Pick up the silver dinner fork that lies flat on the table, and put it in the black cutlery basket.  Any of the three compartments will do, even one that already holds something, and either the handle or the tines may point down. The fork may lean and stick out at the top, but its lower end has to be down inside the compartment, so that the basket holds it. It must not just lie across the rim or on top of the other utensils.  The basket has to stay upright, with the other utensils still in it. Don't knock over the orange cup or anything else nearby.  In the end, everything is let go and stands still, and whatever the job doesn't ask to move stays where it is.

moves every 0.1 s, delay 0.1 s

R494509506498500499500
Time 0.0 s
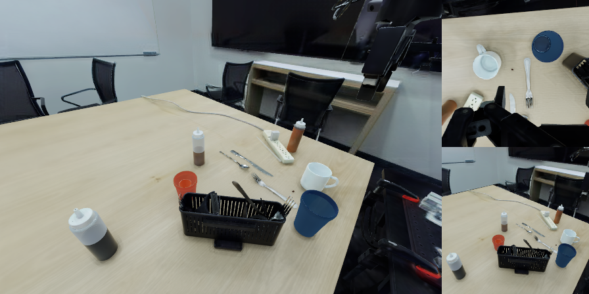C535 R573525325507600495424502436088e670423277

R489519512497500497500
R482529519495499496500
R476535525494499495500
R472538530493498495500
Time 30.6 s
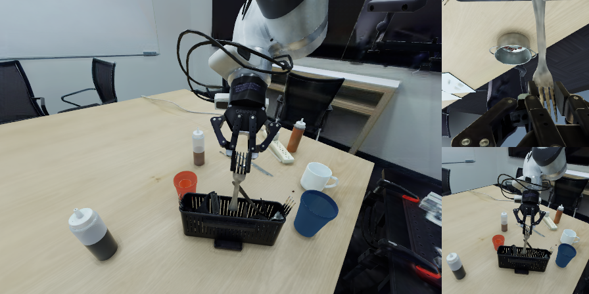C535 R511558303491571430599501487024e619450330

R496545507501497499490
R494532506502497499490
R493527506502498499490
R493524506502498499490
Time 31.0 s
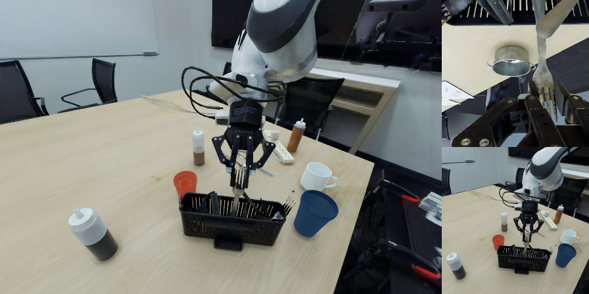C535 R511566304490571430599501487024e617454333

R494524506502497499490
R495524505502497499490
R495524505502497498490
R495523504502497498490
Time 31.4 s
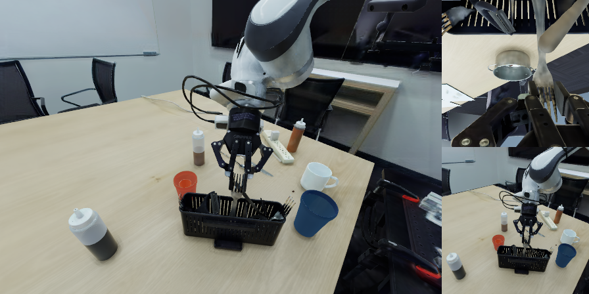C535 R511569304490571430599501487024e616456334

R495523504502497498490
R495522504502497499490
R495520504502497499490
R495517504502497499490
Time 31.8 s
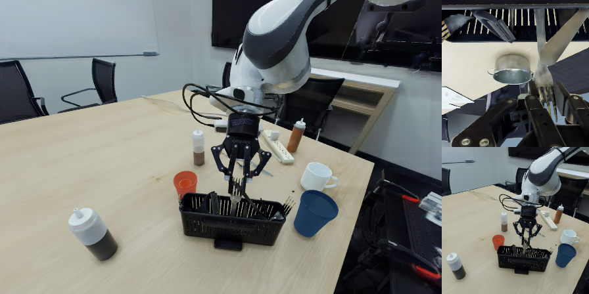C535 R511572304490571430599501487024e615457334

R496515504502497498490
R496514504502497498490
R496513503502497498490
R496511502
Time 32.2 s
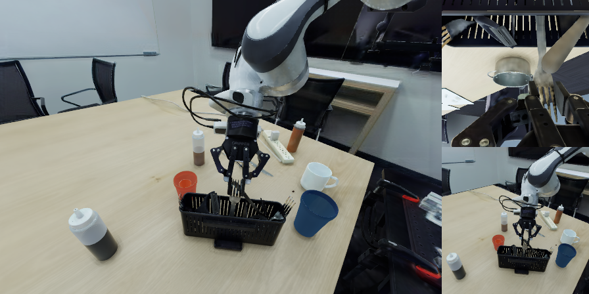C535 R511574305491572431599502489024e614459335

R498507500
R500503500
hold
R502497501
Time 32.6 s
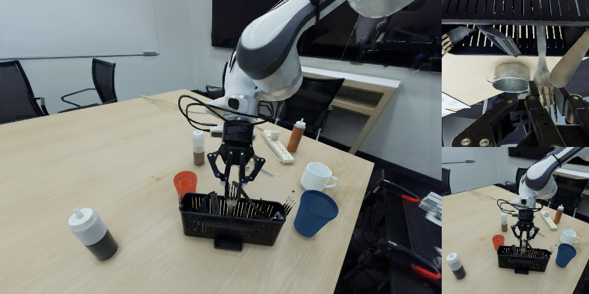C535 R509577305493572431600501491024e612461335

R502496500
R502497500
R502498499
R502498499
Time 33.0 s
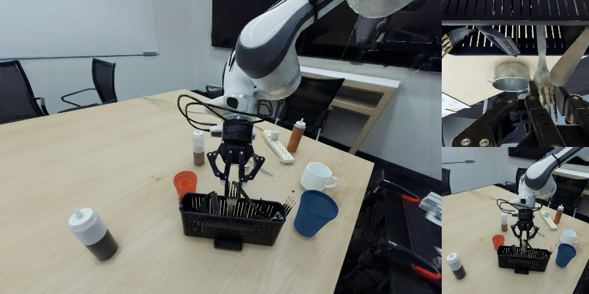C535 R509576306493572431600500490024e612462335

R502498499
R502498499
R502499499
R501499500500500500520
R500499500500500500520
R501492506500500500520
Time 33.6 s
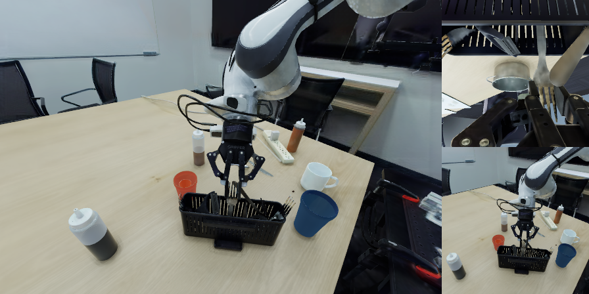C535 R510576306493572431600500490033e612461335

R501484512500500500512
R502470523502500500500
R503460532504500500500
R504452536510501500512
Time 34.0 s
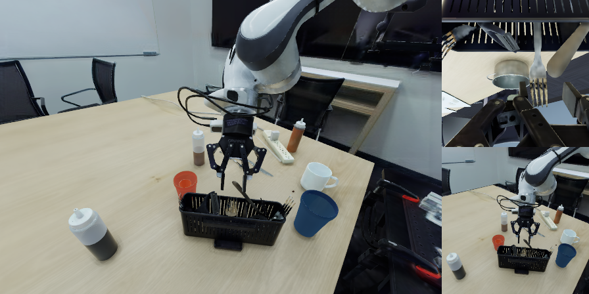C535 R510570310494573431600499490045e614458334

R504449536515501499512
R505453530520500498520
R505457525523500498511
R506462522524500498520
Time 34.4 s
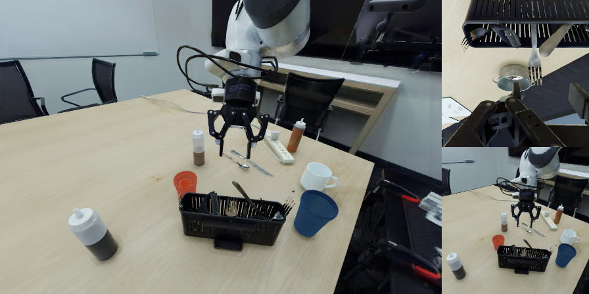C535 R510555321494583445599500490067e618450328

R507467520525500497511
R509469520525500497520
R509470521525500497511
R509480515517501498510
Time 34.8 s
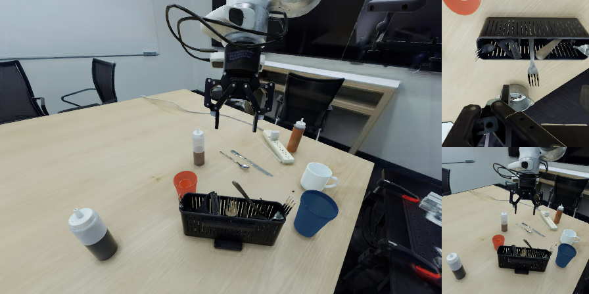C535 R510544327497595467600500490088e621442320

R508491509510501499500
R508501505504501499500
R506507504
R504508502
